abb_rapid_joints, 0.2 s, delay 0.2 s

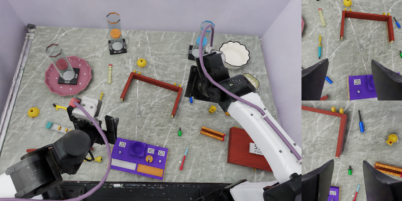R joints 24 89 78 -48 12 29, 342 -173 176, 56 2 -83, -12 -99 -10, 48. L joints -56 47 43 -22 -34 -23, 222 124 231, 88 -30 -36, -28 -95 12, 73. Camera 11 12 851, 40 -4 -92, 1 -100 5
T_ROB_R: MoveAbsJ [24.3,88.7,78.4,-48.3,12.5,29.1], vmax, fine, tool0;
T_ROB_R: g_MoveTo 47.7;
T_ROB_L: MoveAbsJ [-55.7,46.9,43.4,-22.5,-34.2,-22.6], vmax, fine, tool0;
T_ROB_L: g_MoveTo 72.9;

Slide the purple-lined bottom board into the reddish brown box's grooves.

T_ROB_R: MoveAbsJ [22.0,122.0,108.2,-66.5,6.7,37.8], vmax, fine, tool0;
T_ROB_R: g_MoveTo 46.8;
T_ROB_L: MoveAbsJ [-72.3,74.5,50.2,-37.6,-39.6,-51.7], vmax, fine, tool0;
T_ROB_L: g_MoveTo 72.5;
